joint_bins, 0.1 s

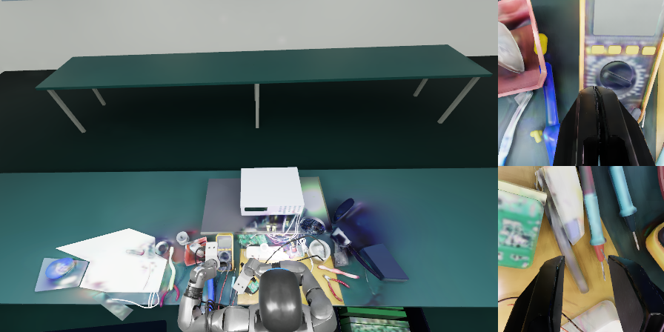R joints -74 1 77 12 -20 30 69, 188 121 77, -3 22 -98, 51 84 17, 27. L joints -7 68 19 -21 -107 68 48, 260 257 147, 58 0 -81, 2 -100 1, 0. Camera -58 72 1180, 64 2 -76, 0 -100 -3

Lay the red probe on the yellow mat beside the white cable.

127 131 129 130 127 126 128 84 128 128 128 128 128 128 128 0
